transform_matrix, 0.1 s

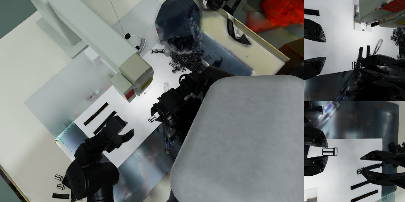R 261 -50 87, 13 57 -81, 99 -8 9, 18. L 312 60 84, -3 -59 -81, -100 5 0, 33. Camera 176 59 916, 17 -18 -97, -72 -69 0
right matrix: 0.015 0.992 0.126 0.261 0.817 -0.085 0.571 -0.050 0.577 0.094 -0.812 0.087; gripper: 0.018
left matrix: -0.045 -0.999 -0.029 0.312 -0.809 0.054 -0.585 0.060 0.586 -0.002 -0.810 0.084; gripper: 0.033

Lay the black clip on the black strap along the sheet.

right matrix: 0.015 0.992 0.126 0.261 0.817 -0.085 0.570 -0.050 0.576 0.094 -0.812 0.087; gripper: 0.000
left matrix: -0.046 -0.998 -0.041 0.275 -0.760 0.062 -0.647 0.018 0.649 0.001 -0.761 0.097
